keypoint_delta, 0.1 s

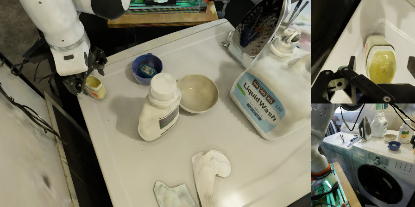R -205 539 353, 1 100 2, 53 -2 85, 79. Camera 595, -1 89 46, 100 1 0

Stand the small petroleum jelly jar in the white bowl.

R501503500501498500495502492
